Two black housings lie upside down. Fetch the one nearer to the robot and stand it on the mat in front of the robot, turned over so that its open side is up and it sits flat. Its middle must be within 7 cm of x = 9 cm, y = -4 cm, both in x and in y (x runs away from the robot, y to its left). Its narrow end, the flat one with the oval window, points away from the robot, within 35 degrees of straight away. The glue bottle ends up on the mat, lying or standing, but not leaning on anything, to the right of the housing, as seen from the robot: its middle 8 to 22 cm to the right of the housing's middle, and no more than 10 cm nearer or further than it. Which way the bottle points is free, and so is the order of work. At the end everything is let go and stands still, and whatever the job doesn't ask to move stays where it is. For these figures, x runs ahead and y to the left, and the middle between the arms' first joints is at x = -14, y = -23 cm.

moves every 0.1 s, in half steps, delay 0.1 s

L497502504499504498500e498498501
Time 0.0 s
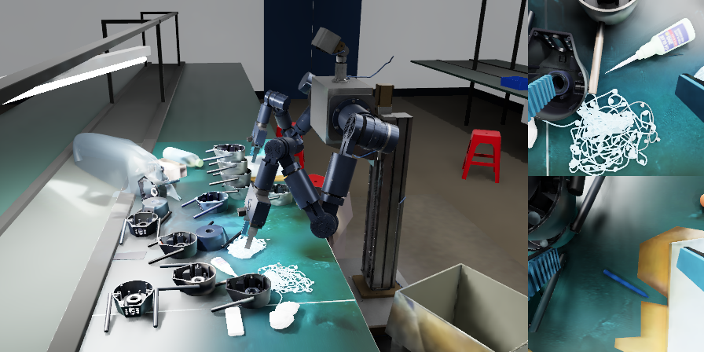C520 R484686818473596498488499599092e531663854 L484684599471596495484500599092e545664588

R497496493 L490508512497514495500e490496503
R497496493 L481514520497524493500e482492504
R498498496 L472518529495536489500e473486504
R500498496 L465522537491546486500e465480506
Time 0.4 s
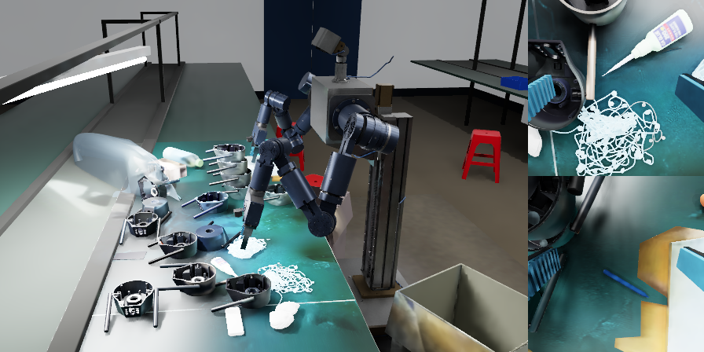C520 R484686818473596498488499599092e531663854 L481686602475597496498503600092e542662589

R500498496 L461524543493550486500e460476508
L463526542495552485500e458474509
L465524542495554485500e458470509
L469526537494554483500e458468509
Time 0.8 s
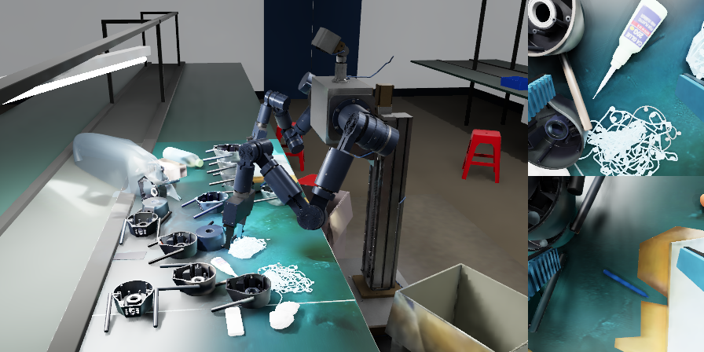C520 R484686818473596498488499599092e531663854 L473691610485599499538506592092e534657590

L471524532495550485500e461468510
L476520527496546487500e465470510
L482518522498540487500e469472509
L485514516499532489500e477476507
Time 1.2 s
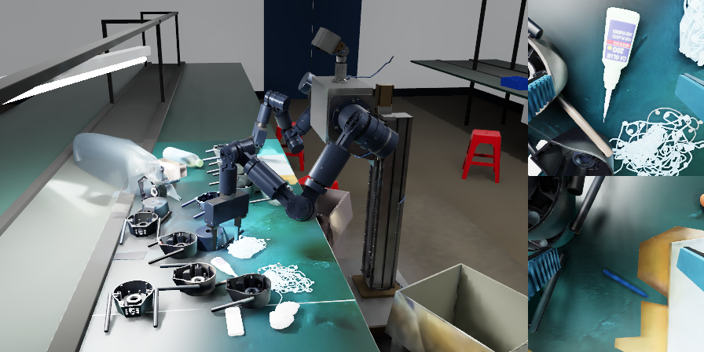C520 R484686818473596498488499599092e531663854 L467696617496600500570503571092e526651592

L488510512499522494500e481482507
L495506507498512496500e490490503
Le496496500
hold
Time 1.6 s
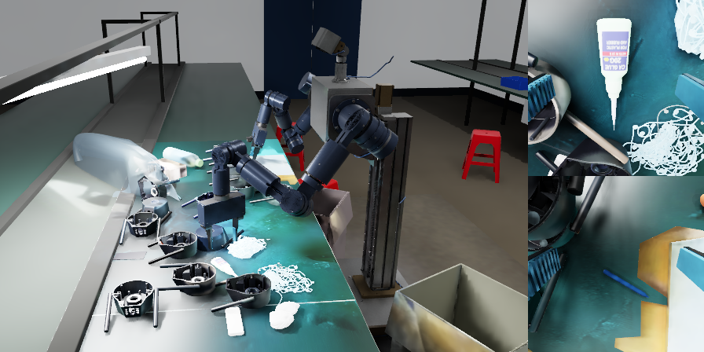C520 R484686818473596498488499599092e531663854 L464697619500600500580500560092e522647593

hold
hold
hold
L500512500500500500468
L498524501500500500468
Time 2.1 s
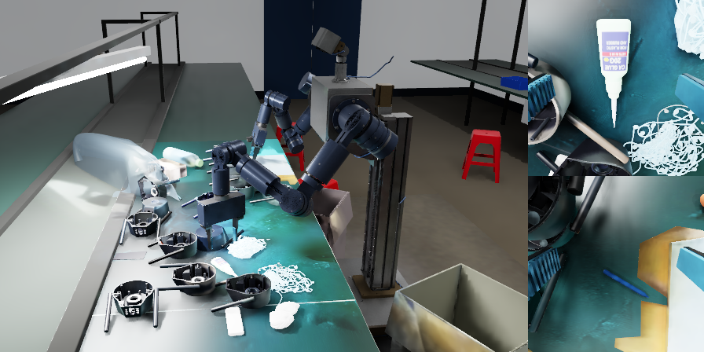C520 R484686818473596498488499599092e531663855 L464698619500600500580500560083e522647593

Re495478531 L498526501500500500485
Re495472540 L500526500
L498526501
L498528501
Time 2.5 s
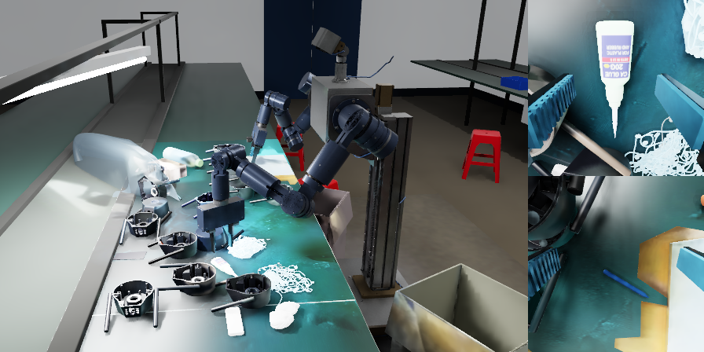C520 R484686818473596498488499599092e531661859 L464703620500600500580500560060e523648594

Re496474533 L498528501
Re495468540 L500524500500502500500
L500524500
L500528500
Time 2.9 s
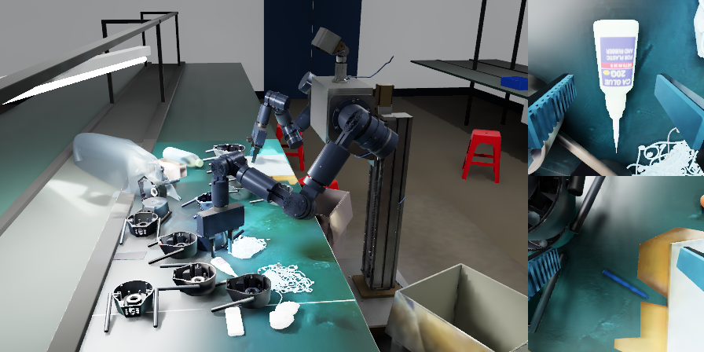C520 R484686818473596498488499599092e531658862 L463708620500600500580500560060e524650594

L500530500
Re496472529 L500524500
Re495472531 L502524499
L500528500
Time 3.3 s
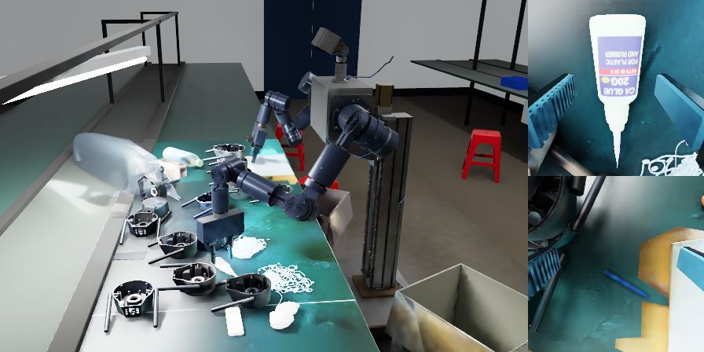C520 R484686817473596498488499599092e530656864 L463714619500600500580500560060e525651594

L500528500
L501524502
L500512500500500500460
Re497486512 L500504500500500500460
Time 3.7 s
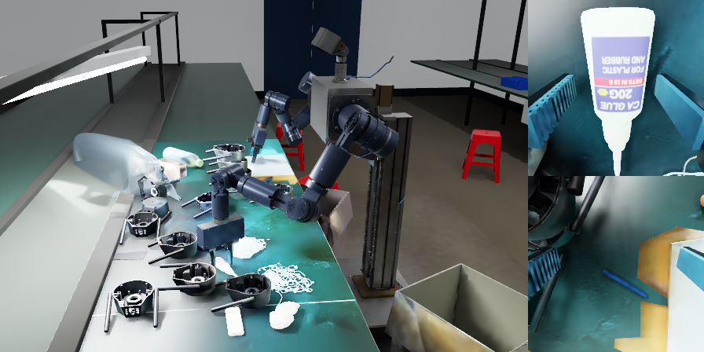C520 R484686818473596498488499599092e530655866 L463719619500600500580500560051e526653594

Re497488512 L500502500500500500460
L502500499500500500464
L500500500500500500464
L500500500500500500464
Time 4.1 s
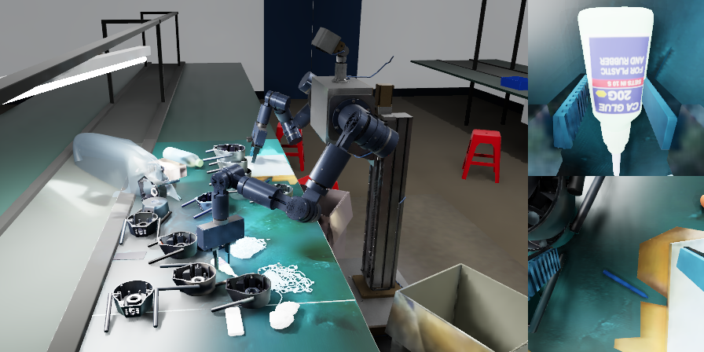C520 R484686818473596498488499599092e530653867 L463719619500600500580501560036e526653595

R487452506489500510500 L496456520
R477406511476500518500 L493414537
R472392516473500522500 L505400542
R474396515473500522500 L523404538
R473394513473500522500 L526406536
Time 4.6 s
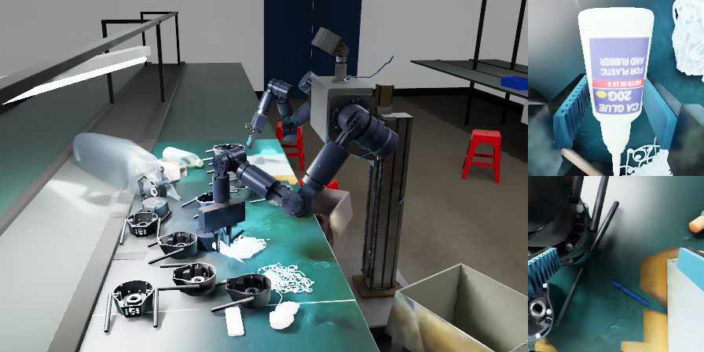C520 R479668820461590482488514598092e531649872 L465703626500600500580500560036e522649598

R473394513475500521500e502474528 L525404537
R486440507486500511500e504482518 L514448520
R497486504 L502490504
hold
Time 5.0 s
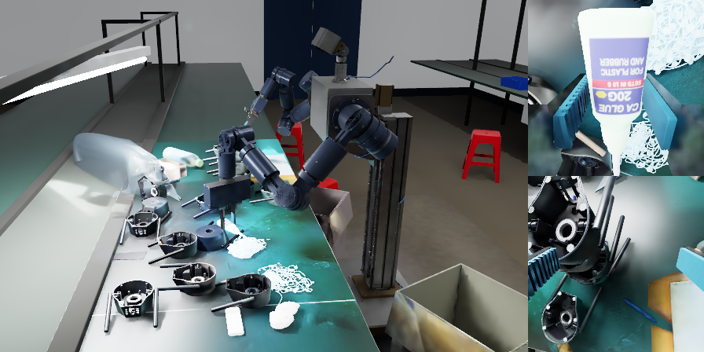C520 R475651822450581470485526595092e532645877 L468688633499600500580501559036e518646601

hold
hold
L504502505e501502502
L510512515499494498490e503510512
L519526531498488496490e506518526
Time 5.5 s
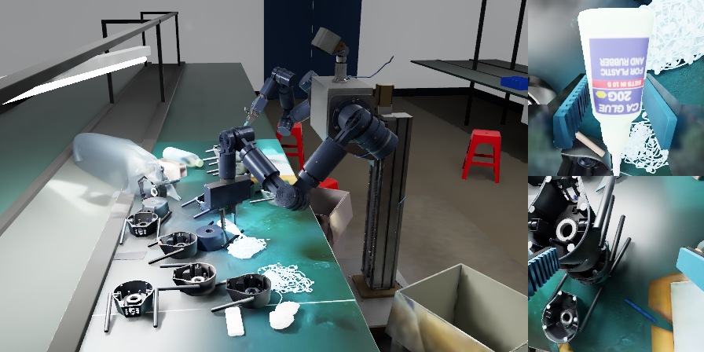C520 R475651822450581469485526595092e532645877 L469688633500600500580500560036e518647602

L530536548496486495490e510526539
L539544563495482494490e514532551
L547546575493478495490e518534560
L555544582494476496490e525536566
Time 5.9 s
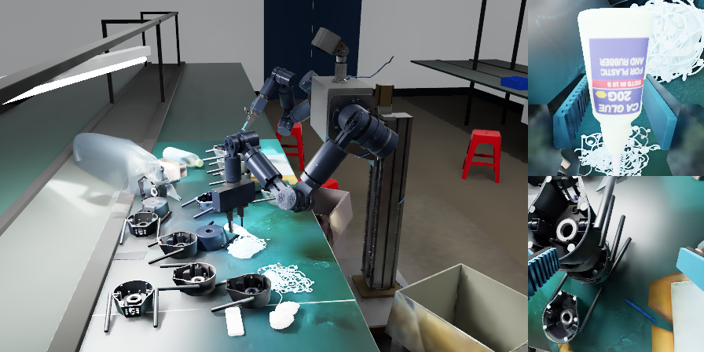C520 R475651822450581469485527595092e532645877 L476697644503600496571500571036e521652611

L560540591495474498490e530536570
L562534596496472500490e534534575
L567526601496470502490e540532578
L566518599499468503490e542526577
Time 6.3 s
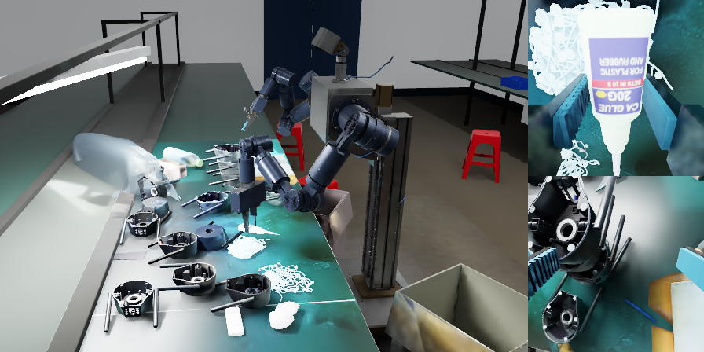C520 R475651822450581469485527595092e532645877 L488705664505600493554503584036e527659626

L564508600502468504490e544520577
L559498594503470505490e541512571
L553490587503470507490e539508566
L545484578505472506490e535502559
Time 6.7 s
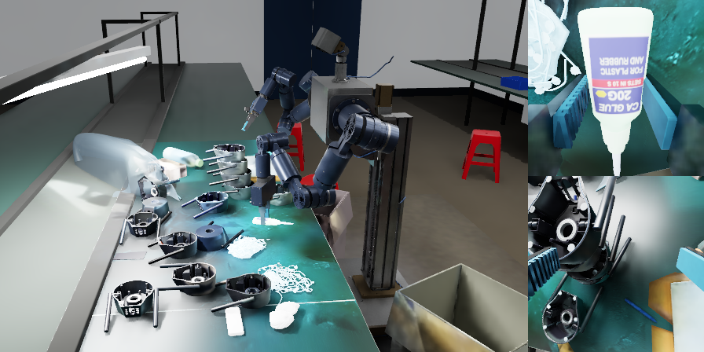C520 R475651822450581469485527595092e532645877 L502706684503600495531504595036e536663642

L539482566506476504490e532500551
L530482552506478504490e525498541
L521486539504484503490e518496529
L511490523503492501490e510496520
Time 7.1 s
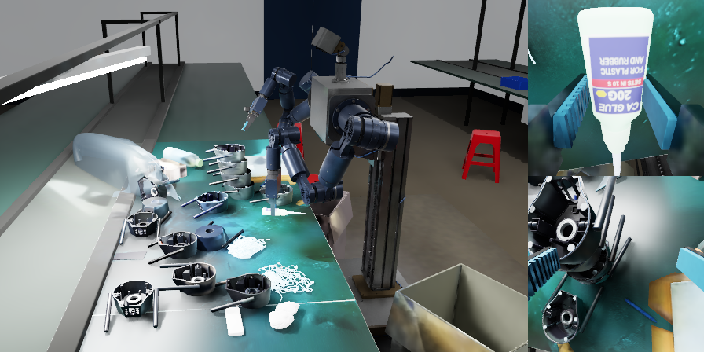C520 R475651822450581469485527595092e532645877 L509702697500600499512501599036e542663652

L503496507e503500507
hold
hold
hold
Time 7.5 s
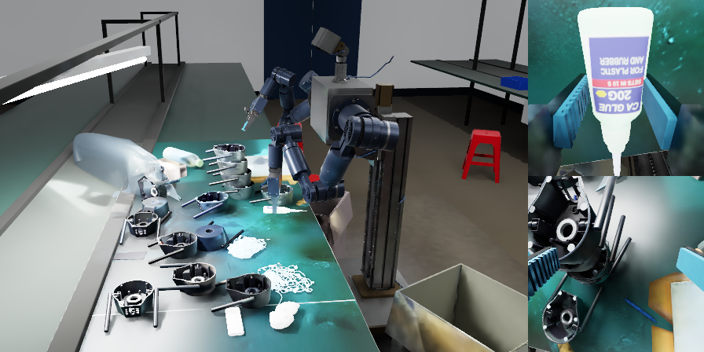C520 R475651822450581469485527595092e532645877 L510702699500600500510500599036e543663654

hold
L501512502
L500524500
L502528499
L502528499
L502526499
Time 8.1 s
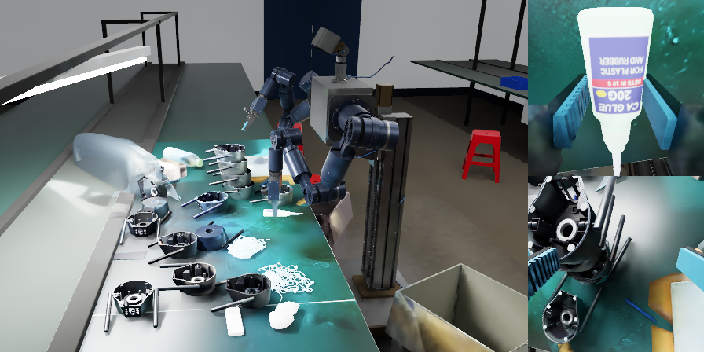C520 R475651822450581469485527595092e532645877 L510706700500600500510500600036e544664652

L500524500
L500526500
L500528500
L500528500
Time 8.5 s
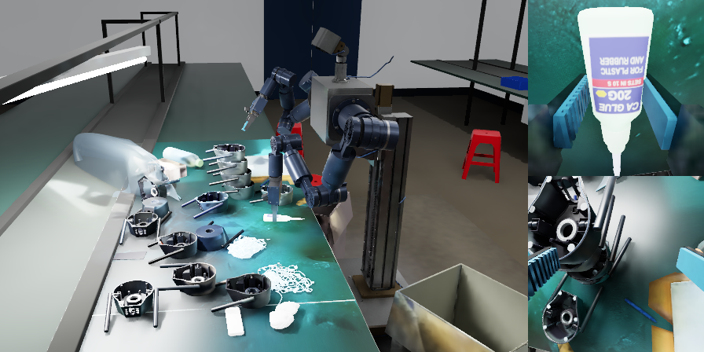C520 R475651822450581469485527595092e532645877 L510712700500600500510500600036e546666650

L500526500
L500526500
L500526500
L500520500e519506506
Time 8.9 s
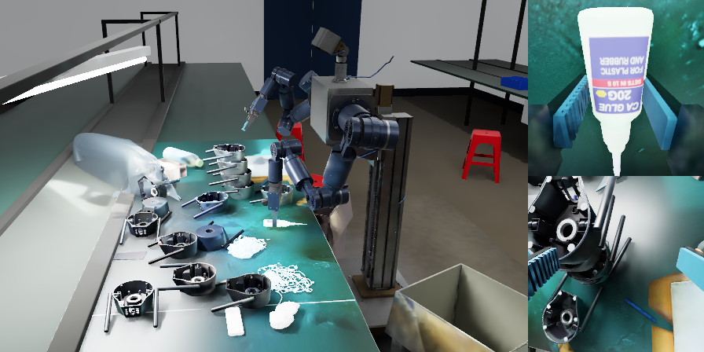C520 R475651822450581469485527595092e532645877 L510717700500600500510500600036e547667649

L500508500498500501520e516504510
L501500502498500501520
L500500500500500500513
hold
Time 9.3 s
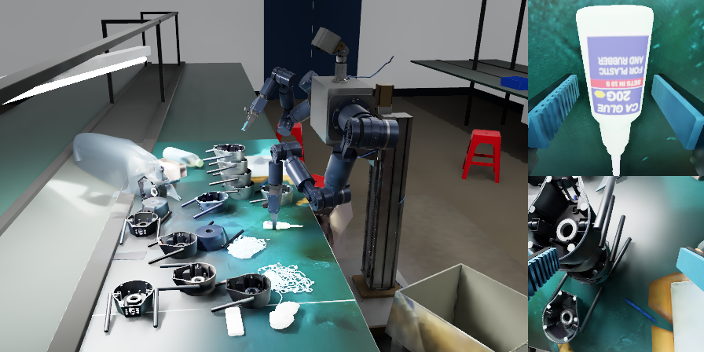C520 R475651822450581469485527595092e532645877 L510719699500600499510501599056e549668650

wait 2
L500460500500500500506
L500420500500500500506
L479414493501500502468
L458424482500500500466
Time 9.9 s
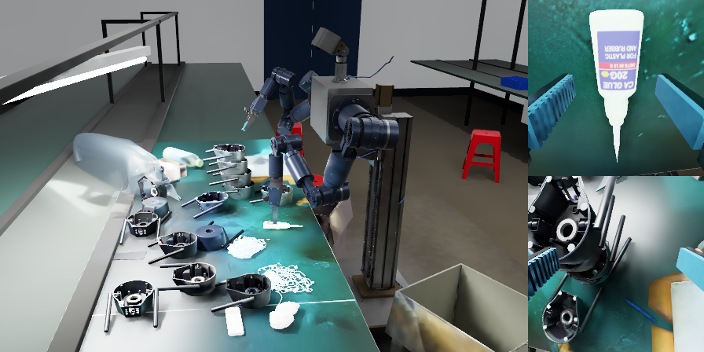C520 R475651822450581469485527595092e532645877 L510709699500600499510501599052e546665653

L450422480500500500484
L450422480
L471454490e459472493
L493490499e480492487
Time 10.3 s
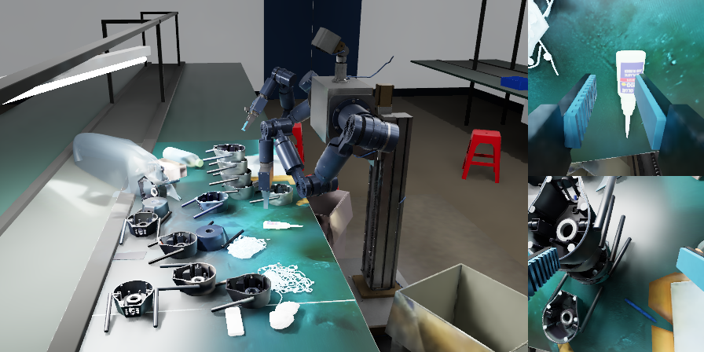C520 R475651822450581469485527595092e532645877 L501694695500600499510501600029e538658655

hold
hold
hold
hold
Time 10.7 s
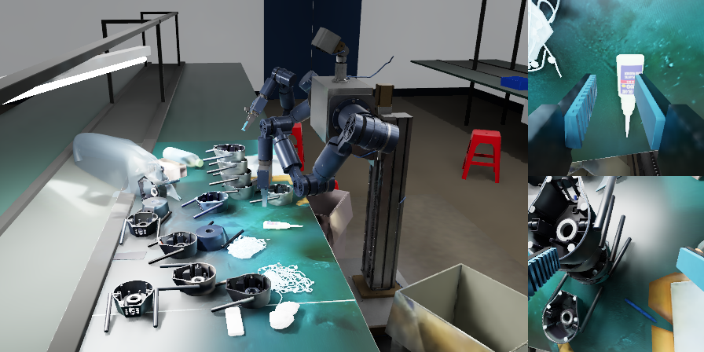C520 R475651822450581469485527595092e532645877 L500693695500600499510501599029e535657654

hold
L493502499500494500500e498500496
L471506501504480503500e490496494
L444512498504464505500e483492488
L420516495505450506500e475486485
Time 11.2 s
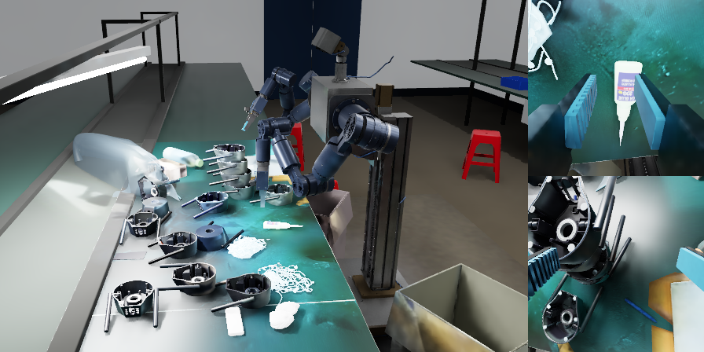C520 R475651822450581469485527595092e532645877 L496694695499600501499499600029e534656653

L398516492509438509500e470482479
L384516485512432512500e466480476
L376512478513428514500e466476476
L373508468514428511500e465472477
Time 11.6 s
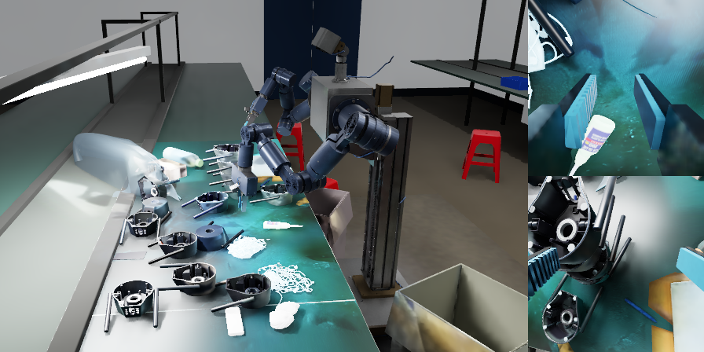C520 R475651822450581469485527595092e532645877 L474698693490599506452490587029e528652649

L381504466516432510500e468472480
L392500466518438509500e473476482
L409496468516450510500e479480484
L432496475512462507500e482484486
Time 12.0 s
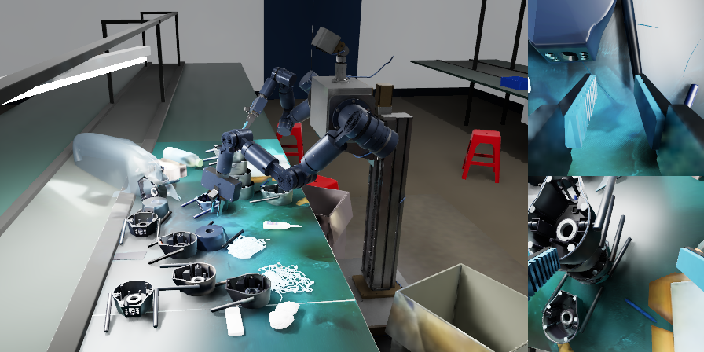C520 R475651822450581469485527595092e532645877 L450699686479597510418477552028e522647645

L461498483508478503500e489490492
L486498494501494502500e496496497
hold
hold
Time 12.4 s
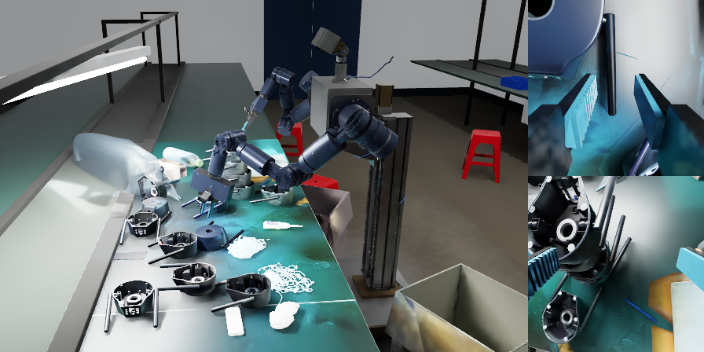C520 R475651822450581469485527595092e532645877 L442699683475596511412473539028e519645644

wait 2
R500500500478538486500 L499508503
R500500500453576472500 L500516504
R499500498449582469500 L501518506
R499500498449582469500 L502518508e492500479
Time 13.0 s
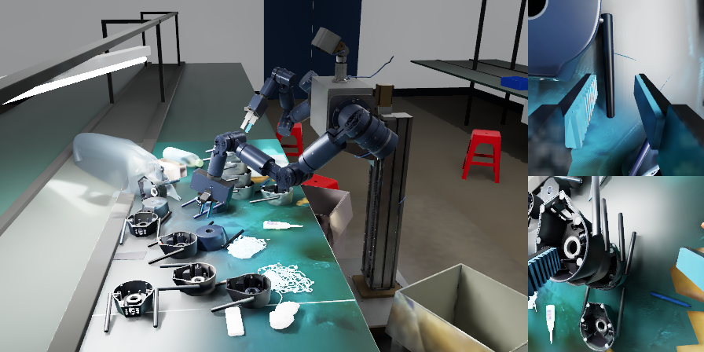C520 R475651822450581469525547585092e531646876 L441700683475596511412472539028e519645643

R502500499449582469500 L502518508e490500474
R502500499449582467500 L500518504
R500500500449584467500 L499518507
R500500500449582469500e504496505 L501518506
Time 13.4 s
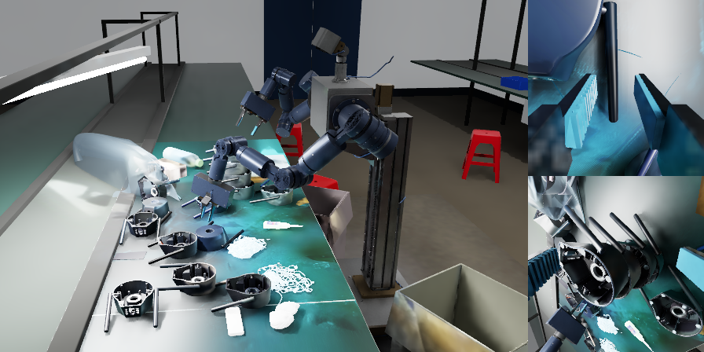C520 R475651822450581470578557526092e530647875 L442705685475596511412473539028e518645641

R500500500449582469500e508496507 L501518506502502499500e495500485
R500502500449582469500 L499518507e491498482
R500500500449582469500 L497520504
R500500500449582469500 L495520504
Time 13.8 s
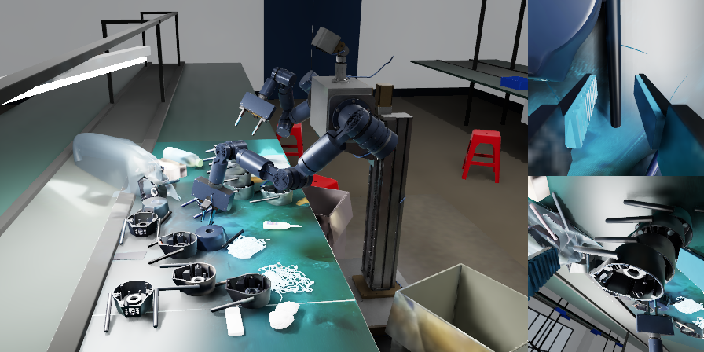C520 R475651822450581470581532451092e530647875 L442709687476596512412473540028e518645639

R500500500449582469500 L495522503
R500500500449582467500e505496506 L495522503
R500500500449582469500e507494510 L495522503e491492491
R500500500449582469500 L495522504e488490490
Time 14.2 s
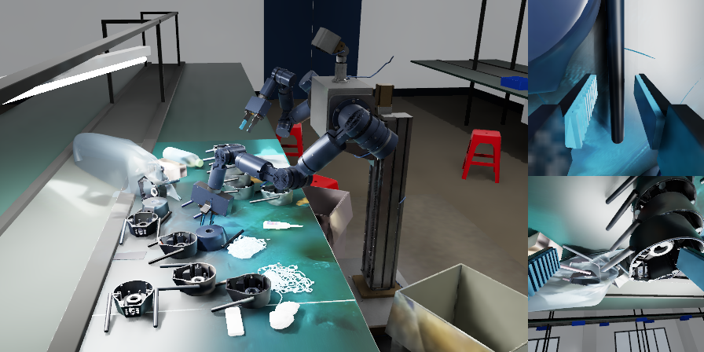C520 R475651822450581470534486407092e530647875 L441714687476596512412473539028e517644639

R500500500449582469500 L495520503
R500500500449582469500 L493520503
R500500500472544483500 L496512502500500500471
R500500500495506498500e506494508 L501502502500500500471
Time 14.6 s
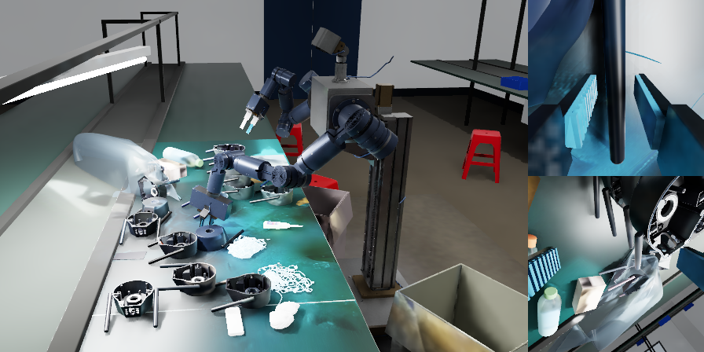C520 R475651822451581470472452417092e530647874 L440719687476596511412473539020e516643639

Re507494510 L500500500500500500488
L500500500500500500489
L500500500500500500489
R489482487487500502500 L508470512
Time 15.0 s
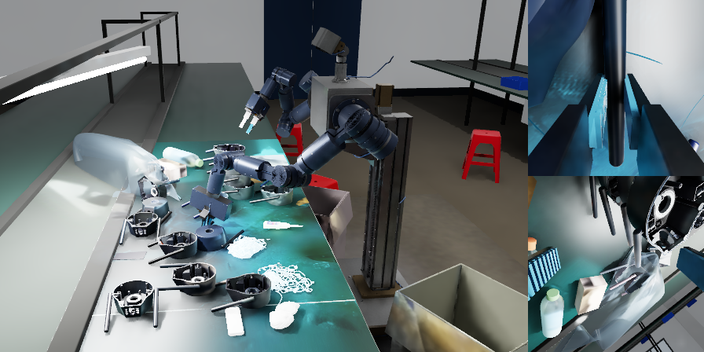C520 R475651822450581469471451418092e531647875 L440719687476596511412473539012e516642639

R477462476474500506500 L515440522
R481470480480500505500 L513452514
R489484487488500503500 L511468504e492496484
R494488492493500503500 L510476502e491496482
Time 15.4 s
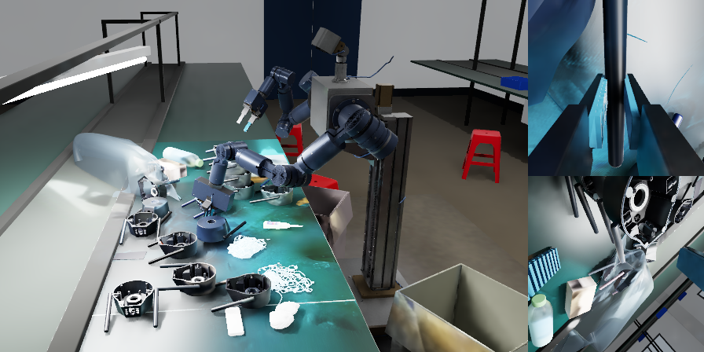C520 R472645819447575460472440425092e530649873 L442710691476596512412473539012e516642639

R494488492492500502500 L509476500
R492488493490500503500 L512476501
R494488492493500503500 L511478499
R495490494494500501500 L509480500
